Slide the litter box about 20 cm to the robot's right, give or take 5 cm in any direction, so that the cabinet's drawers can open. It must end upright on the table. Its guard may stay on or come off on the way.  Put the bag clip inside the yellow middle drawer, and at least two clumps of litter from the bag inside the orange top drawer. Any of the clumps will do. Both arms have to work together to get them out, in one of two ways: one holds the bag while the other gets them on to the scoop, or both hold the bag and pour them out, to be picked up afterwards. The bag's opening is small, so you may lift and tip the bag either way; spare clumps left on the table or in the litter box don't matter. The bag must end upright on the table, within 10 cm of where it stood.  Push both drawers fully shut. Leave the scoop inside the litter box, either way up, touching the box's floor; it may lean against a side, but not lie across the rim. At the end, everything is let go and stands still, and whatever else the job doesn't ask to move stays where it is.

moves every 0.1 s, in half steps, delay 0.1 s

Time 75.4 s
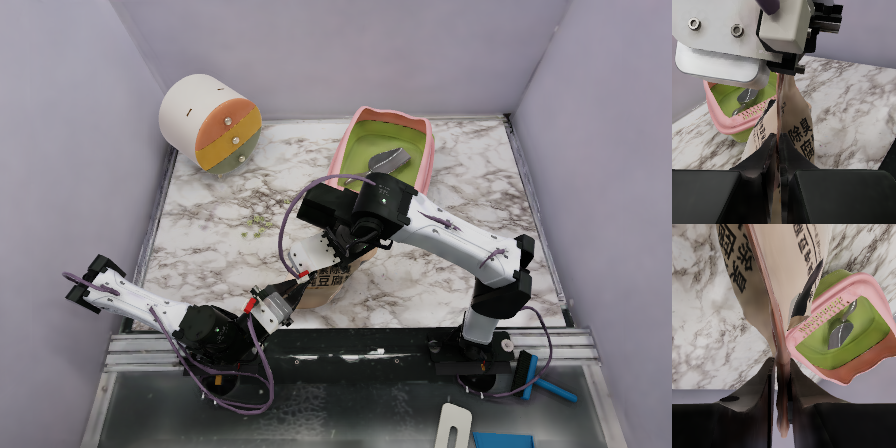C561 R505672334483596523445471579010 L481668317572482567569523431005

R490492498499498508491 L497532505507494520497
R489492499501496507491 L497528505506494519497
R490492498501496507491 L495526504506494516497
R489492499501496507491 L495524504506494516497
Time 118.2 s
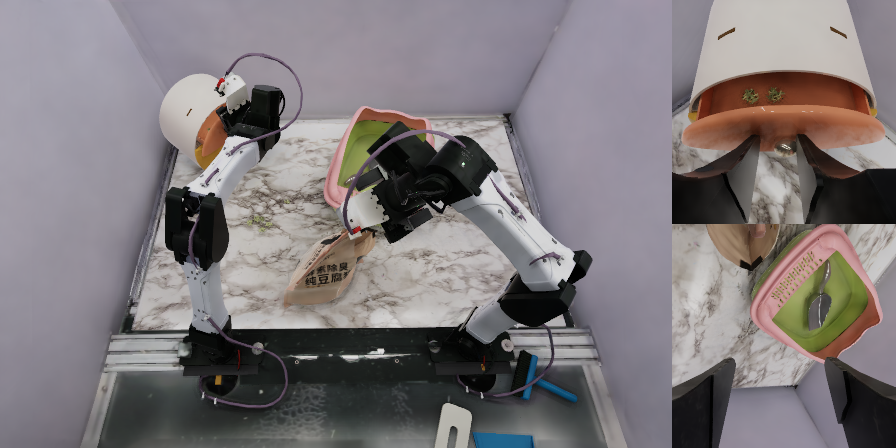C561 R523662352470590530449458575080 L420683430428525565567500574034

L473526539494504505500
L484526530495502504500
L491528523495500504500
L494528518495500504500
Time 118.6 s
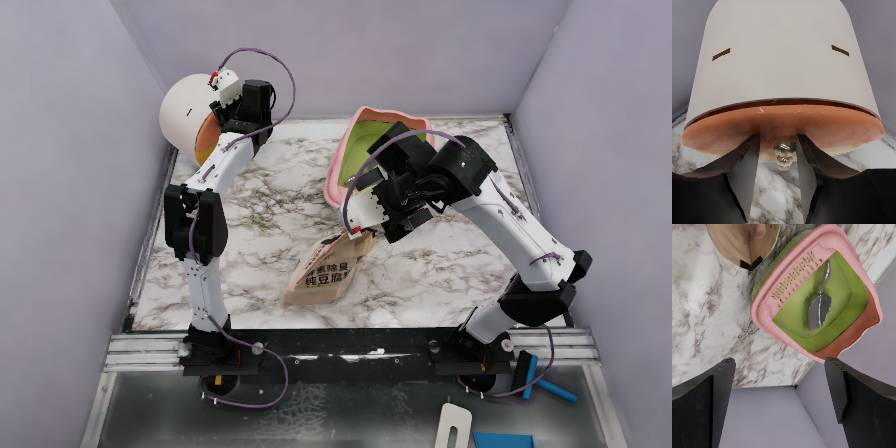C561 R523662352470590530449458575080 L418683433429525566568501573034

L495528515495500504500
L495528515495500504500
L493530514495500504500
L494528511494498502500
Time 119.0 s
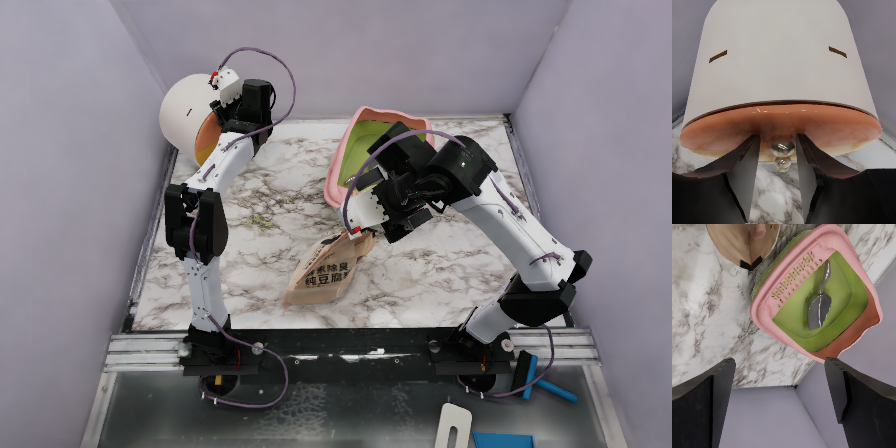C561 R523662352470590530449458575080 L418684434429525566568501573034

L494520508
L494508502
L493502498
L493502495
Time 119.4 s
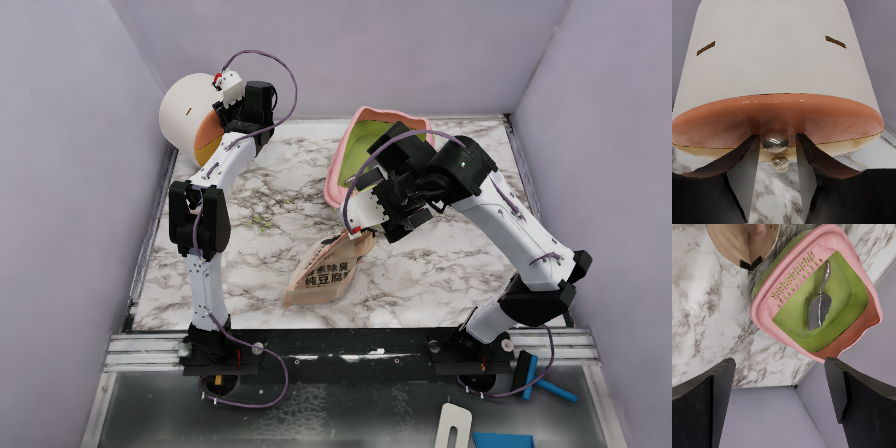C561 R523662352470590530449458575080 L418686436429525566568503573034

L495502497
L495502497
L495502497
L495502497
L497502497
hold
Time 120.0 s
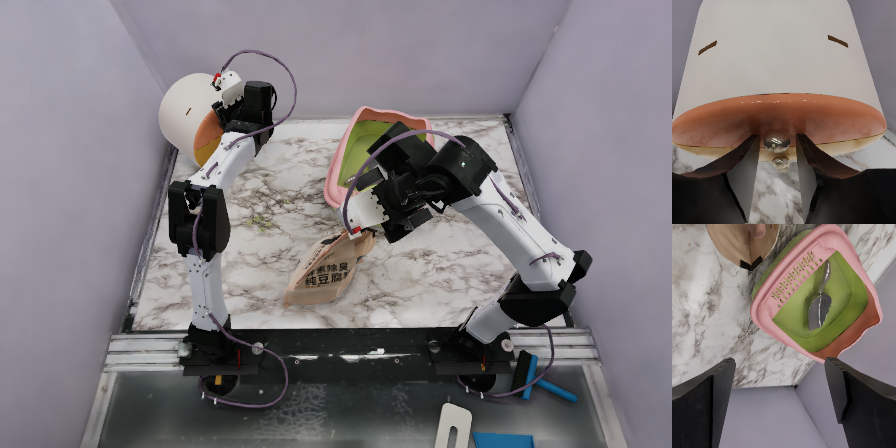C561 R523662352470590530449458575080 L417687435429525565568504573034

hold
hold
hold
L515498490503500500507
L525498481501500502507
